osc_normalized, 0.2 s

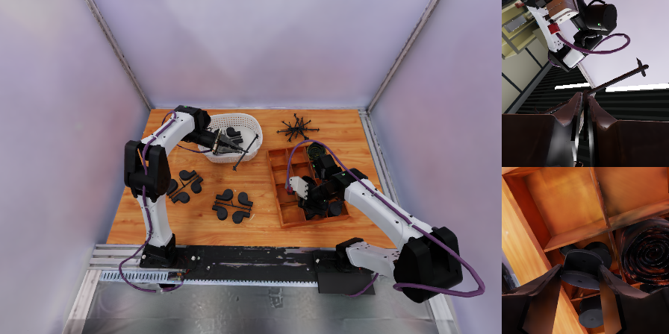R 178 -201 80, 5 39 -92, 99 -17 -2, 39. L 304 58 262, -27 -94 -19, 83 -33 46, 4. Camera -110 -2 853, 51 3 -86, 2 -100 -2

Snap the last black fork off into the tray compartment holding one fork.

[-0.005, 0.000, -0.006, -0.006, -0.003, -0.005, 1.00, 0.000, 0.000, 0.000, 0.000, 0.000, 0.000, 1.00]
